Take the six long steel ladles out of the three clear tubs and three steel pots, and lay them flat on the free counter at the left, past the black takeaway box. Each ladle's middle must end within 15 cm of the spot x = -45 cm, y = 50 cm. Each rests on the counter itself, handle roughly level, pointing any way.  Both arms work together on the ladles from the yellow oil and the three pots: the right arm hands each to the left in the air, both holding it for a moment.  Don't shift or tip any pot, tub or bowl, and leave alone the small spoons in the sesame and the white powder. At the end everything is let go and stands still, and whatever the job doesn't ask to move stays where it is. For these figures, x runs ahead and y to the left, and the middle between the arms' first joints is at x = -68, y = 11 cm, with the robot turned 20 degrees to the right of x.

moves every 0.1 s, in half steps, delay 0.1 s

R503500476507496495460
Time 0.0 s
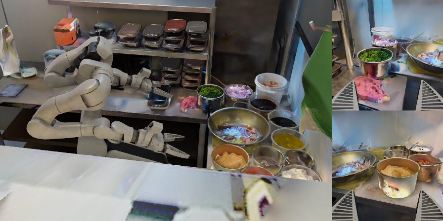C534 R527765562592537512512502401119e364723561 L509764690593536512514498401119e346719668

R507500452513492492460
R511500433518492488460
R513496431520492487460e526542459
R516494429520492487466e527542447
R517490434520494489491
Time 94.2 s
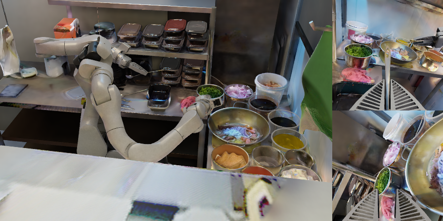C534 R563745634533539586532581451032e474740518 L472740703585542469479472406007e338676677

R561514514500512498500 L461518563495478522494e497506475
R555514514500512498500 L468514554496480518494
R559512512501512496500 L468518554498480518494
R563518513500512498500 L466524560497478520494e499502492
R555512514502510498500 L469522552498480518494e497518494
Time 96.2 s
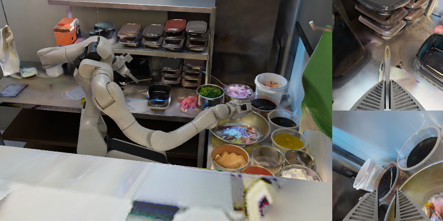C534 R620762644568535564517578440032e488744552 L455778743553577535554502416007e338693678

R529504510500504498500 L518530500512494502494
R519502507 L512518504508496501494e505520511
R515502506500504498500 L510514501508498501494e504510513
R513504506e501500520 L510514501508498501494
R511504508 L510512499506496501494
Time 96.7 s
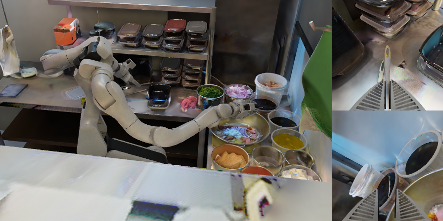C534 R627763645571534561515578439032e490742557 L458785743549575544557510419007e340703679

R509504505500502500500 L510508503506498501494
R510502503 L510508501506498501494e502502514
R510502503 L508508501e502496514
R508502503 L506508503504500501494
R508502503498502498500 L503510505506498501494
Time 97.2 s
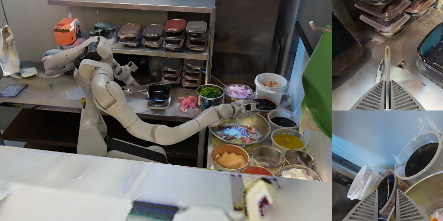C534 R629764646572534561514578439032e491741560 L460788742548574548558514420007e341705681

R506502503 L501508504
L501502504
L501498504e499492506
Le499492506
hold
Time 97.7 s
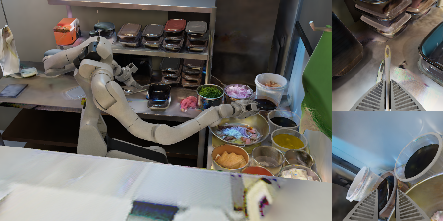C534 R630764646573534560514578439032e491741560 L460789743547573550559517421007e342706682

hold
hold
hold
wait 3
R513506512500498502500 L502514502500506500494
R527512524 L504528503500512500494
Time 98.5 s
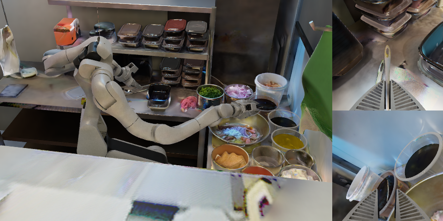C534 R630765647573534560515577438032e492740561 L461789743547573550559516421007e342705683

R536514533500496500500 L501536508500512500494
R538512535 L501538508500512500494
R533506525 L501528506500508500494
R522498517 L499518504
R511496510 L501506504
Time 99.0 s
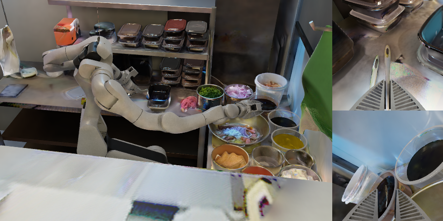C534 R638769653571534561516577439032e498732571 L461797744552573545552515416007e342702687

R503498505 L501500504e501492508
R500498500500498500468 L502498502502502500516e501492508
R500500500500498500468 L500500500502502500516
R500502500500500500488 L500500500500500500513
hold
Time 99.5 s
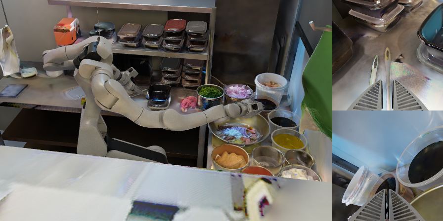C534 R639768654571534561516577439004e499730573 L462798744552573545551515415019e342701688

hold
hold
hold
hold
hold
R507478491504500503497 L496478497
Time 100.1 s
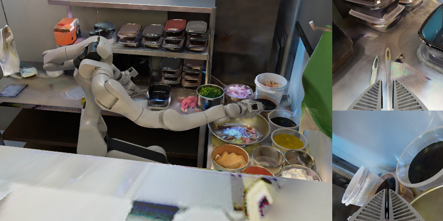C534 R639768654571534561516577439003e499729572 L461798744552573545551515416020e342701688

R517454482510500503497 L495456495
R530420470518502502497 L491440493498506502500
R540400461520504503497 L489432492494510503500
R532400456520502503497 L487442490487520506500
R522404457522500505497 L489450490483528510500
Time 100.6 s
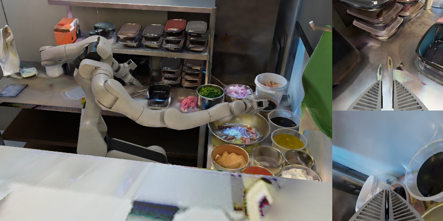C534 R643754649571529565513584448003e502726570 L461784744554574540547513412020e340691687

R485432464518496504497 L491458491480530511519
R453452471514490504497 L495462489481532509519
R458490480507492505497e485528474 L495480493489520507511e511482526
R456506482504492503497e481530479 L497486492491516505500e506506517
R434508493506488503497 L506474489490520503500
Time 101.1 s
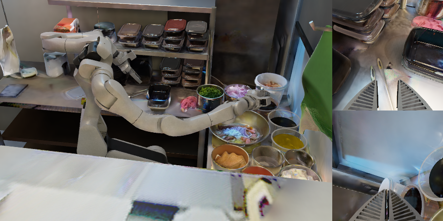C534 R638740642567522571513591460003e502728562 L459774741556582516525502403038e342676694

R423510489506486503497 L507468493490522503500
R453510488502492502497 L501484496494514503500e509504521
R453510488502494500497 L505484491496514501500e506514517
R439500488504492501497 L515472482492520499500
R427508486502488500497 L515468482492524499500
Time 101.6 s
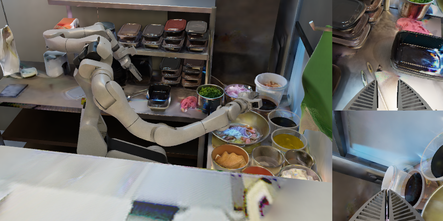C534 R625740641560520577516592464003e496736556 L461768738556583502511495401038e344675699

R453508490500492500497 L509482491496516499500e509506519
R453506490500494498497 L512482484496516497500e508518517
R437500489503494496497 L522472473495520495500
R425506488500492498497 L526468469493522495500
R451510491500494500497e471520488 L517482482496516497500
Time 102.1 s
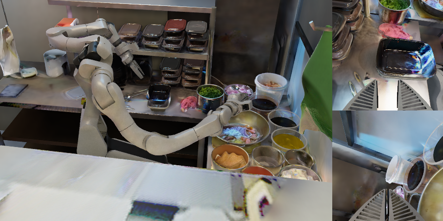C534 R608740640554517582521592467003e487744548 L465761732557581485492487401038e347675704

R453508492498494498497e473520490 L519484476499516496500e506520513
R436506493499492496497 L527476463497520492500e504528513
R424508492497492495497 L535470454496522487500
R453506492 L522482471497514492500
R450506493498494498497 L525486467497514492500
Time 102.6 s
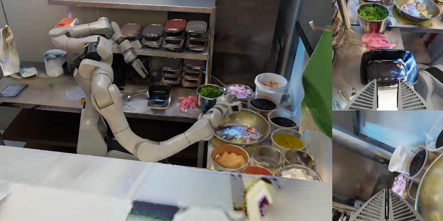C534 R593741638550517585526591467003e478750543 L470755723558577473475485404038e349677708

R437502491498492498497 L533482452498518488500
R424502492497492495497 L538478443498522486500
R450506493496496497497 L526484461497514490500
R450506495496494499497 L526488461500512488500e503526505
R439500492496492497497 L532486446498516484500
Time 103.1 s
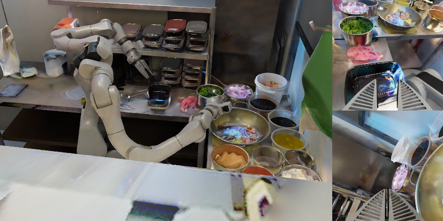C534 R579742638545517587530589467003e470753538 L477751713561570463462485409038e350680710

R428502492495492495497 L539482437498518482500
R450504495496494497497 L528488459500512488500
R450504495496494499497 L526490457500512488500
R438500494496492499497 L532490444498514484500
R426502494494490497497 L535488434499514480500
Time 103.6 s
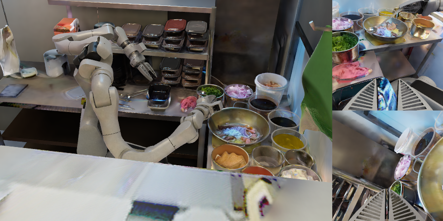C534 R565741637540519590535587466003e463754533 L484748699564562454450488415038e351687711

R450504495494494499497 L526490457500510486500
R450504495494494501497 L524492457500508486500
R438498494494490499497 L528496443498510482500
R426500494494488499497 L530492431497512479500
R450502495494494501497 L522492457498508486500
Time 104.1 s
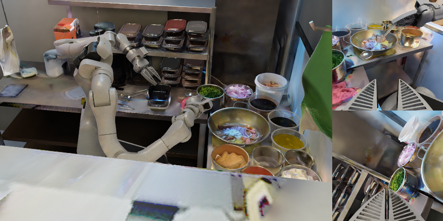C534 R551741636534522591538585465003e458754528 L490747687567552447441493419038e351693711

R450502495494492503497 L518494456498508486500
R438498494494490503497e489490478 L520498440496510481500
R428498494492488503497e488488472 L524496429495512477500
R450500497494492501497 L518494456498508484500
R454500496494492501497 L512496457496508485500
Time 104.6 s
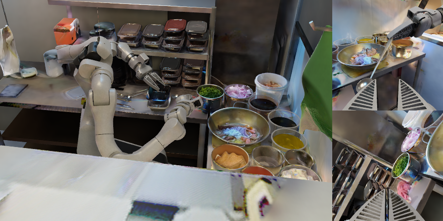C534 R535740636526527593540584464003e454752522 L495747671568540439434498425038e353701711

R446498495493490505497 L508502445494510485500
R448498495491490505497 L507500450494508485500
R460500495494492503497 L507500463496506487500
R475498494496494501497 L505500476499504492500
R480498495496496501497 L503502480499504494500
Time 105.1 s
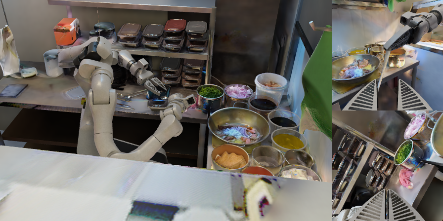C534 R523740635517533593540584463003e453748516 L497747659568529432429503430038e355708711

R478498497496496501497 L501504478497504494500
R482496498 L500502482497504494500
R488498496498498502497 L500502486499502494500
R490498497e504488486 L500502488
R492498497498498502497 L499502490499502496500
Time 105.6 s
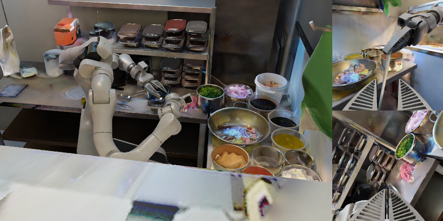C534 R518740635514536592541583462003e453746513 L497748654567524430427504432038e356711710

R490496499 L498502488
R490496499500498502497 L499502490499502496500
R490496499 L499502490
R496498499 L501502496
hold
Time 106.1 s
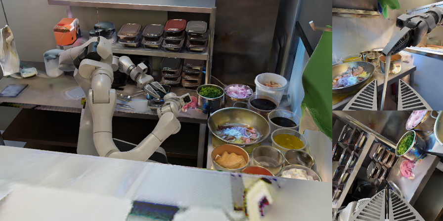C534 R515740635512536592540583462003e453745511 L497748652567521429426505433038e356713710

hold
hold
hold
hold
hold
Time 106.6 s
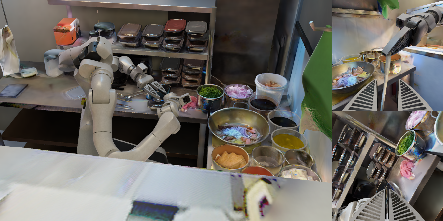C534 R515739635512536592540583462003e453744511 L497748651567521428426505433038e357713710

L509500493502504498500
L520502485504508499500
L516502488504506499500
L514504490
L514506488
L514504488502502500500
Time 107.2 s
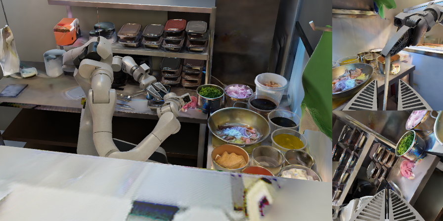C534 R515739635512536592540583462003e453744511 L500749649564521427424508435038e361715714

L512504489
L509502491
L507504493
L507504491
L507504491
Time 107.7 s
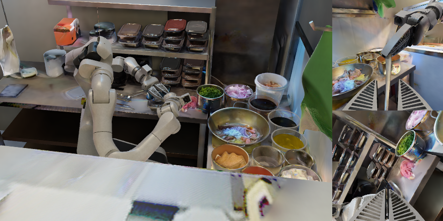C534 R515739635512536592540583462003e453744511 L503749646564522426424508436038e364717715

L507502491
L503502494500502500461
L501500496500502500461
L500500498500500500481
L500500500500500500492
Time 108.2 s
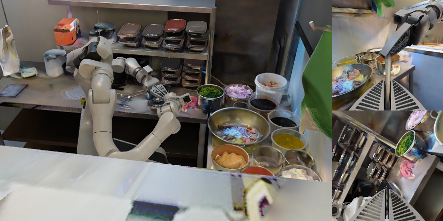C534 R515739635512536592540583462003e453744511 L504750645563522426423508437009e365718716

L502500502500500500492
L502500502500500500492
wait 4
R500500500500498500530
R500500500500498500530
R500500500500498500520
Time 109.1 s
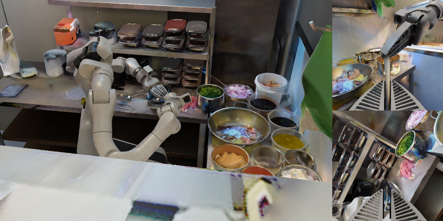C534 R515739634512536592540583462012e453744511 L504750645563522426423508437009e366719716

hold
hold
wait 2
R497492477
R492482455
R492484440495494505500 L482492514500496500492
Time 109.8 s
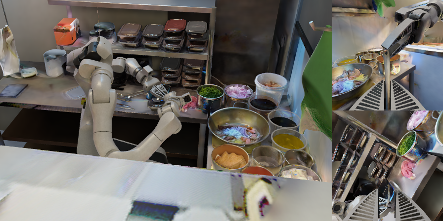C534 R515737632511536593541583463031e454742510 L504750645563522426423508437009e364718716

R490490440492488511500 L465486532498490498492
R504494454490484511500 L452486542496488497492
R510496473490482511500e567416465 L449486550498486500492
R513492480489484507500e568418473 L451486548498486500492
R517488482492488503540 L453488548498484500492
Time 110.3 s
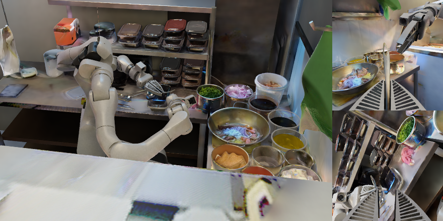C534 R512736622494541591536586464031e462729502 L496746655570520432429510430009e353710706

R514488488494488503540 L454488554498482498492
R511488491495488503540e548462505 L454488556500482498492
R515488492496494499533e529468498 L457490563502480500492
R515488494499500496521 L461494565502478500492
R506498499499502496507 L461494565502478500492
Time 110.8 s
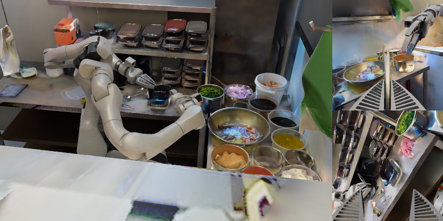C534 R513734620484544588535586463095e473720501 L485742669580519443441511420009e342699690

L462496570504478501492
R504506499 L464500570506476501492
R504506499 L466502570506476503492
R504502499e499484492 L468504570506476503492
Re499482492 L470508571505476505492
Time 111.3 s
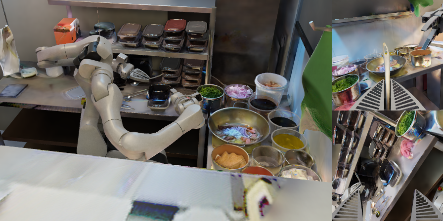C534 R513734620485545588536586463098e472719500 L477741686589521460457515411009e338690675

L472508571507474505492
L472512569507474505492e499482451
L472518569507474507492
L473522565507476507492
L473526565507478509493
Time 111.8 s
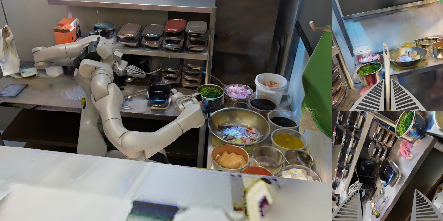C534 R514734620485545588536585463098e472717500 L471743701595526480475518405009e337685665

L471530567507476511492
L471532561507478511492
L472534557506478513492e502476486
L470538558504476513493e501474490
Re501490496 L471540552504478513492
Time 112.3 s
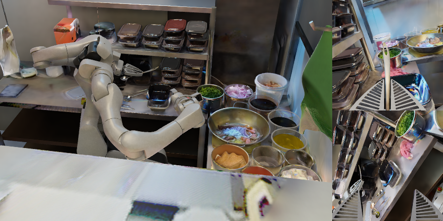C534 R514734620485545588536585463098e472717499 L465749718594533501493523403009e338682658

Re501488496 L469544552502480514493
L467546552502480514493
L467548550502480514492
L467548546500480514493e499486504
L466552544500482516493e498484512
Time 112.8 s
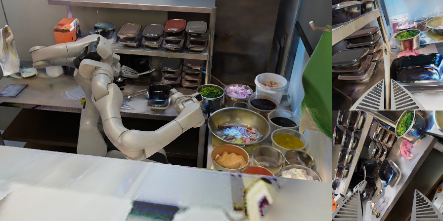C534 R514734620485545588536585463098e472716499 L457760733587544521510525404009e338680656

L464554542500482518493
L463554537498482516492
L463556535498484516493
L463556537498484516492
L477534521499492510493
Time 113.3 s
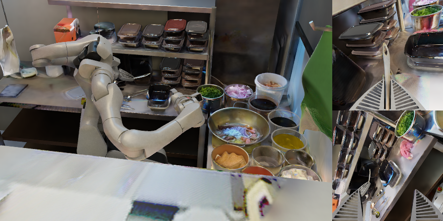C534 R514734620485545588536585463098e472715499 L448773744576555534522526406009e338679658

L477534517497492510492e498498518
L471540522496490512492
L471542520497490510492
L475534517497492508492
L484524512497494506493
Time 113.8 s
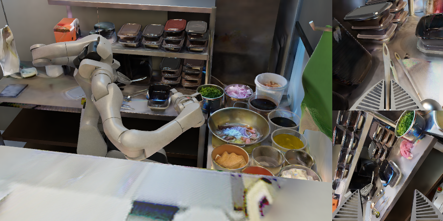C534 R514734620485545588536585463098e472715499 L442781749569562538528526408009e338680661

L486520510499496506493
L486518510499496506493
L486516510499496504493
L489512509499496504493
L489512507
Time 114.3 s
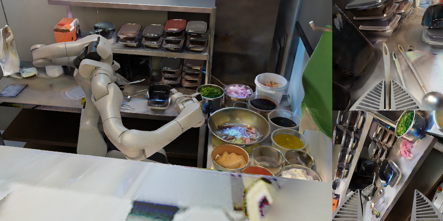C534 R514734620485545588536585463098e472715499 L439786751565565540530526408009e337682663

L491510505500498502493
L493510505500498502493
L491512507499498504493
L491510505
L495506503
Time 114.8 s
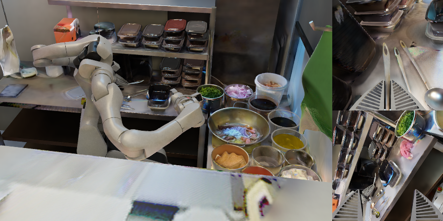C534 R514734620485545588536585463098e472715499 L437788752563567540531526409009e337683664

L498502502
L496502501
L496502501
L498502502
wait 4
L498514500
L498528500
L502534500
L504536501
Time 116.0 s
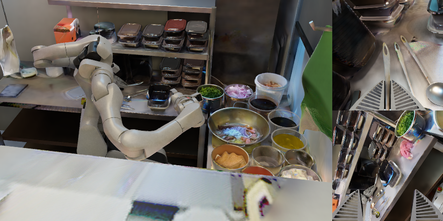C534 R514734620485545588536585463098e472715499 L436791753562568541531526409009e337684665

L504526501
L506516501
L506506499
L504500499
L504498499500500498514
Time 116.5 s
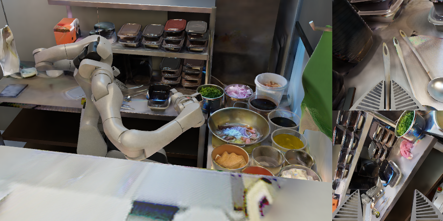C534 R514734620485545588536585463098e472715499 L436798753562567541531526409009e337689666

L504498499498500498514
L504498499500500500512e499494506
hold
hold
hold
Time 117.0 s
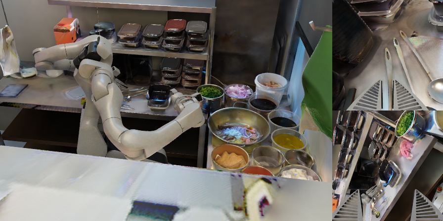C534 R514734620485545588536585463098e472715499 L436797753562567541531527409020e337688667

hold
L498482498
L494466497
L493448493
L496438487
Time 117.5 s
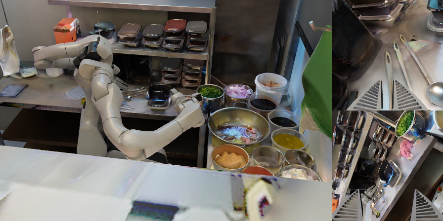C534 R514734620485545588536585463098e472715499 L437794752562567541532526409020e337686666

L503434478
L510434473
L515444476
L515456478
L508478489e505492480
